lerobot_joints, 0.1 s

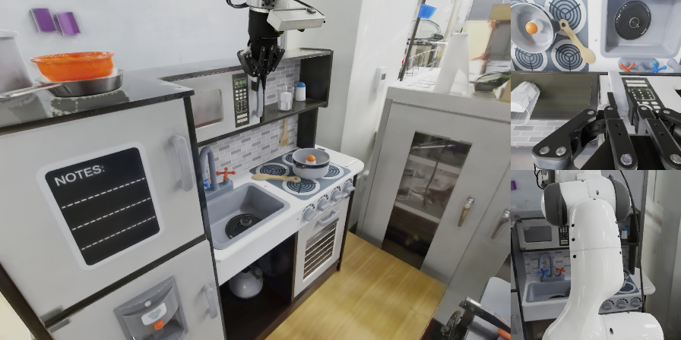R joints -1 26 0 -72 0 109 -2, 743 -15 318, 21 -1 -98, 1 100 -1, 18. Camera 238 455 458, 65 -58 -49, -68 -74 -3
{"j1.pos": -1.0, "j2.pos": 26.2, "j3.pos": -0.2, "j4.pos": -72.0, "j5.pos": -0.3, "j6.pos": 109.5, "j7.pos": -1.9, "grip.pos": 20}

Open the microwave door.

{"j1.pos": -0.9, "j2.pos": 25.6, "j3.pos": -0.2, "j4.pos": -73.0, "j5.pos": -0.4, "j6.pos": 109.5, "j7.pos": -1.4, "grip.pos": 0}
